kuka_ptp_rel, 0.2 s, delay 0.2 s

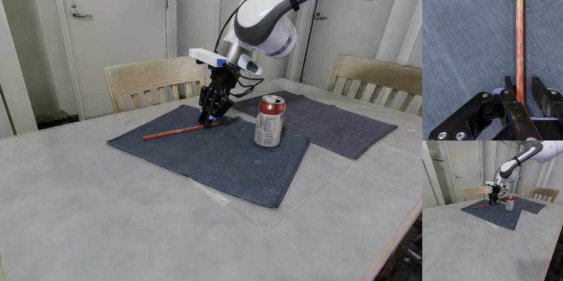R joints -37 66 45 -86 -24 138 104, 720 64 22, 7 41 -91, 98 -18 0, 28. Camera 192 509 328, 66 -59 -47, -65 -76 5

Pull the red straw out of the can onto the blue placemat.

PTP_REL {A1 -0.46, A2 -1.57, A3 0.45, A4 -0.58, A5 0.50, A6 -1.11, A7 0.23}
GRIP(85.6)
